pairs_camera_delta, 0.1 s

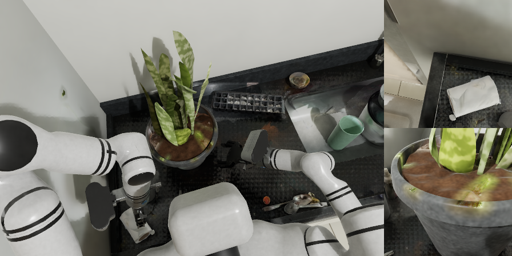R 101 88 906, -67 1 75, 42 -82 38, 62. L -154 243 744, -16 56 81, -36 -80 48, 45. Camera 960, -11 -47 -87

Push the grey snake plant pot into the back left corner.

R: position x=+0 y=+0 z=+0 rotation rx=-0.1 ry=+0.0 rz=+0.0 | L: position x=-4 y=+3 z=+0 rotation rx=+0.2 ry=+0.1 rz=-0.1 grip=-1
